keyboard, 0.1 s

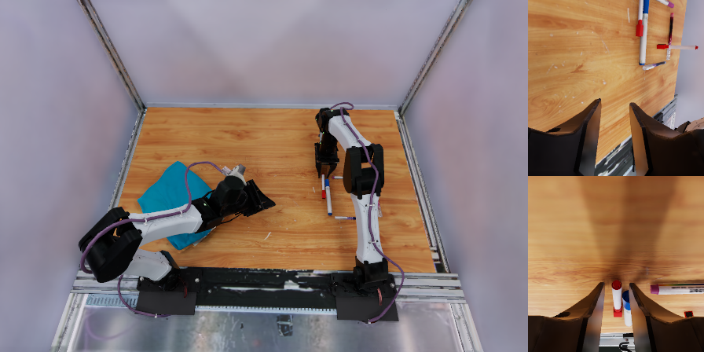R 213 958 574, -1 99 -13, 100 0 -9, 25. L 1 865 405, 67 54 52, 63 -78 -1, 30. Camera 970, -1 86 51, 100 1 0

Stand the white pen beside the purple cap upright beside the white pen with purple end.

R> x1
